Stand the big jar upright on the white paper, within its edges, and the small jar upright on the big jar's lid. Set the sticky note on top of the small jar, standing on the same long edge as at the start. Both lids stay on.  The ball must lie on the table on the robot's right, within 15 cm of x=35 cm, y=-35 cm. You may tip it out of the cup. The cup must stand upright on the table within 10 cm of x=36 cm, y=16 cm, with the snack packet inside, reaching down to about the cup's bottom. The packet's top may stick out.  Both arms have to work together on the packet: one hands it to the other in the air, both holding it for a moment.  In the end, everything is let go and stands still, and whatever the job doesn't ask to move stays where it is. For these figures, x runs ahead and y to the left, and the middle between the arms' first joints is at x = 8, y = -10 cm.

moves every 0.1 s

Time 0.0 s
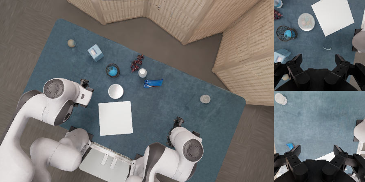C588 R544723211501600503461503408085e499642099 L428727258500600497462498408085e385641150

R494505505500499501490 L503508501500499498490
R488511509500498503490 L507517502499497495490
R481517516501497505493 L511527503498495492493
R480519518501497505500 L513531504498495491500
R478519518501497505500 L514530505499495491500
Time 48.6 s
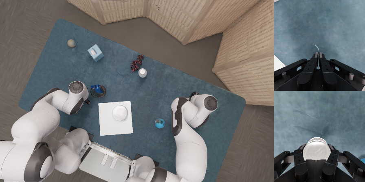C588 R582779244500600499460499408054e529644169 L408794250482597481427500569003e402636202

R467494494
R467494494
R467494494 L500493500
R467494494 L500486500
R467494494 L500477500
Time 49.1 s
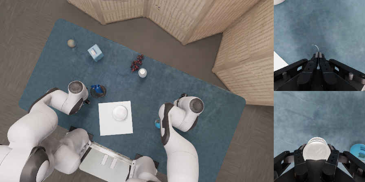C588 R565776242500600499460499408054e524639161 L408790250483597481427500569002e399635198

R467494494 L499473500
R467495494 L498477499
R468495494 L498482499
R467496494 L499493499
R467496494
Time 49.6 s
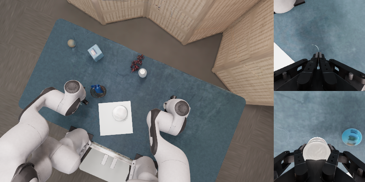C588 R547773239500600499460499408054e519636154 L408781250483597481427500569002e392634187

R466497494
R467498494
R467499494
R467499495 Le495501503
R467499495 Le494501502
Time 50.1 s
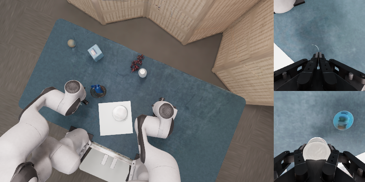C588 R529773236500600499460499408054e516635148 L408782250482597481427500569002e392634187

R467499495
R467500494
R467500494
R466499494
R467499494
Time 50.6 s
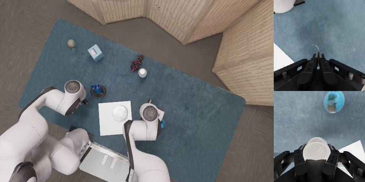C588 R514773234500600499460500408054e513634145 L408782250482597481427500569002e391634187

R467500495
R467500495
R466500495
R466500494
R466500494
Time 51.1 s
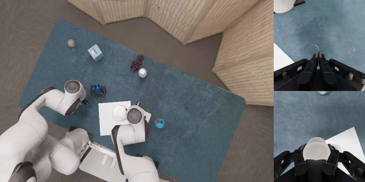C588 R494773230500600500460500408054e509634144 L408782250482597481427500569002e391634187

R466500494
R467499495 Le494501501
R467500496 Le494501501
R481500498
R483502498
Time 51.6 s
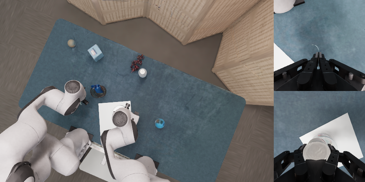C588 R480773228500600500460500408054e507634144 L408782250482597481427500569002e390634187

R483501498
R477502497
R485501498
R495506501
R497509501
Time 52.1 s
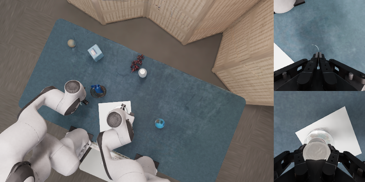C588 R473774227500600500460500408054e506635145 L408782250482597481427500569002e389634188

R496511500
R496508501
R497505501
R498506501
R499507501 Le494501501
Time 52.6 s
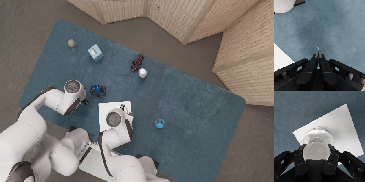C588 R472778227500600500460500408054e505635150 L408782250482597481427500569002e389634188

R500508501 Le494501502
R500505501
R500502501
hold
hold
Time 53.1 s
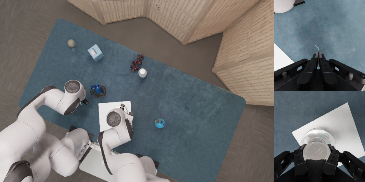C588 R472780227500600500460500408054e504636152 L408782250482597481427500569002e388634188

hold
hold
hold
hold
R500500500500500500524
